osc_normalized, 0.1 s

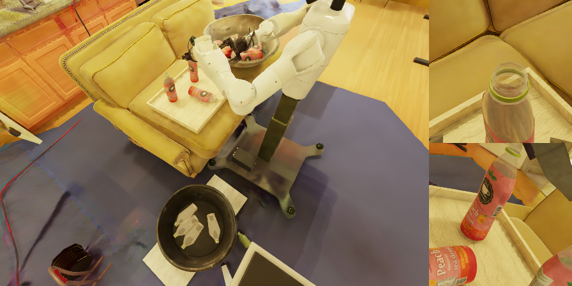R 451 19 409, 58 76 -29, 79 -44 43, 84. L 583 124 432, 61 -50 -61, -63 -78 0, 55. Camera -50 938 1127, 28 -44 -85, -86 -50 -2

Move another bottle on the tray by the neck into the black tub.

[-0.002, 0.001, -0.001, 0.000, 0.000, 0.000, -0.99, 0.047, -0.059, -0.042, -0.002, 0.004, -0.004, -0.32]
